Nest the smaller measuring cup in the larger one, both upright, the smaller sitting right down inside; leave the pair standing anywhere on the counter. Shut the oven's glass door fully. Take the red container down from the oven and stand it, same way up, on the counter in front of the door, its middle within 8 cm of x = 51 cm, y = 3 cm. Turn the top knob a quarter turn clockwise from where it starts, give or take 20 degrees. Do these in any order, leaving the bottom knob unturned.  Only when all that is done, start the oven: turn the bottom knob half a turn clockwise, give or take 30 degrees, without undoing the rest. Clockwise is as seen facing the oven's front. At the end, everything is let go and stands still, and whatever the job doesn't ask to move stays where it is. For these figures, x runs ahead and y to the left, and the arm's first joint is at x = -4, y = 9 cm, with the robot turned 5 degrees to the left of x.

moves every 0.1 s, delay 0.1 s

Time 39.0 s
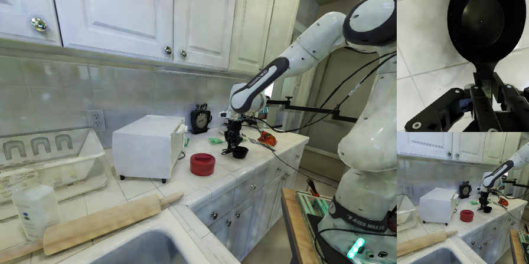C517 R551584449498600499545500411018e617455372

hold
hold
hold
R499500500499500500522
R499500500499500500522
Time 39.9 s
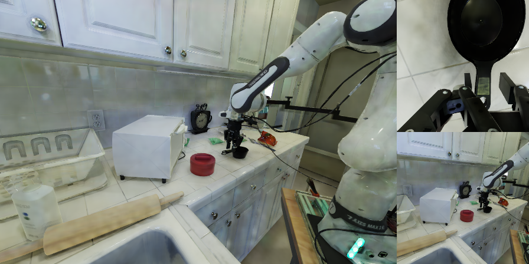C517 R551584449498600499545501411041e617455372

hold
hold
hold
hold
hold
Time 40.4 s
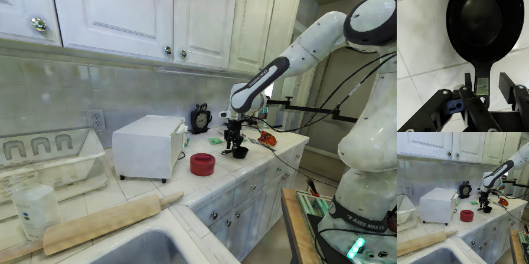C517 R551584449498600499545500411040e617455372

hold
R498485499
R497471498500501501500
R489465487502502504500
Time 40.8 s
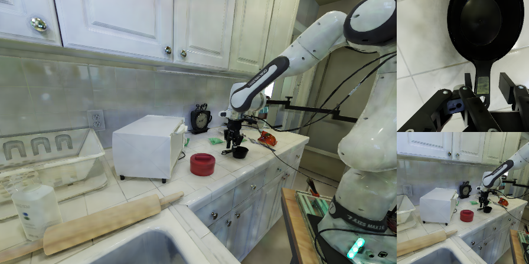C517 R551582449498600498544499410040e617454371

R481465476504502506500
R476469466505502507500
R483479467504502505500
R484482465504503505500
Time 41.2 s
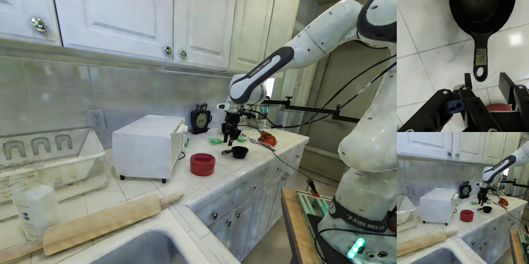C517 R543572443492600501543504410040e619453364

R484484466505504506500
R480483464506505508500
R485486471506504507500
R483485471505506508500
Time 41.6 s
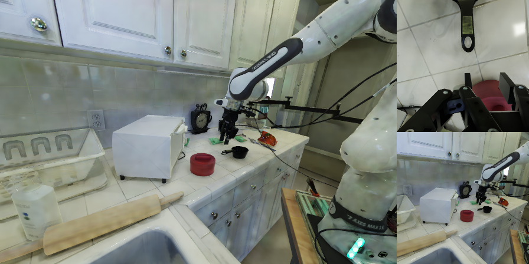C517 R536567434487599503540508409040e621452356

R480483472504507510500
R475482471503509512500
R483487478503507510500
R482488485500510512500
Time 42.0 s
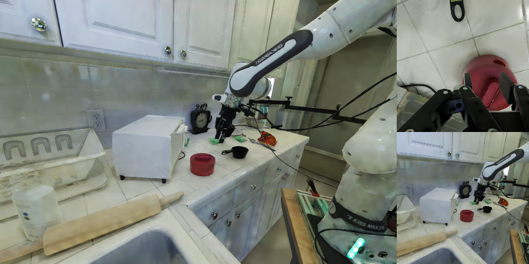C517 R528561426478597505534512407040e623451350

R480489491497512516500
R478491499493515519500
R478493505491516520500
R482496513490515519500
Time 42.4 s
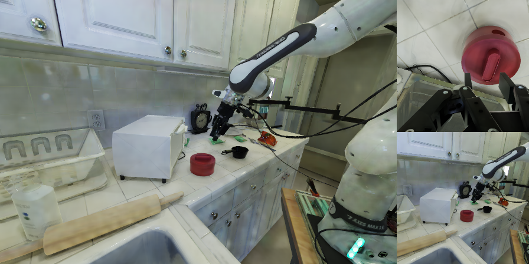C517 R520557423462593501519509402040e624451348

R483500519489514519500
R484504524489513519500
R482505528488513519500
R482506532488513518500
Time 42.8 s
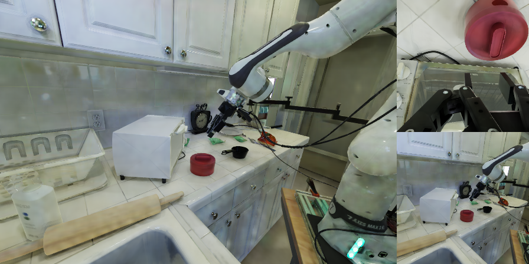C517 R516555427445583495503496400040e623451352

R482507534487513518500
R482508534486513518500
R483508534486512518500
R484509536486512517500
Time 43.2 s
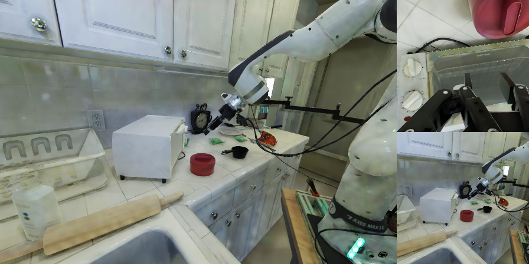C517 R511556434429570492490480403040e620452360

R485509537486512517500
R487509538485512517500
R488510539485512518500
R489510540486513517500
